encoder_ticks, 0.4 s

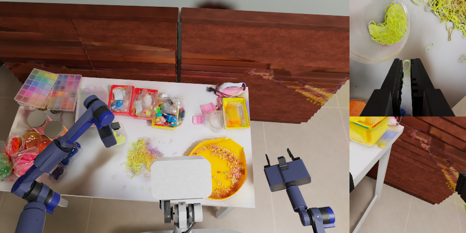R joints -84 67 106 -133 20 28 -11, 434 -425 99, 92 1 -38, 14 -94 31, 82. L joints -15 80 -36 -77 -51 109 18, 532 271 134, -1 1 -100, -93 -37 0, 6. Camera 79 13 1216, 44 -1 -90, -4 -100 0
1097,2810,3254,538,2273,2368,1923,82,1880,2960,1635,1176,1463,3286,2254,6

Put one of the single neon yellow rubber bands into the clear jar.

1097,2810,3254,538,2273,2368,1923,82,1796,3009,1642,1304,1443,3273,2299,0
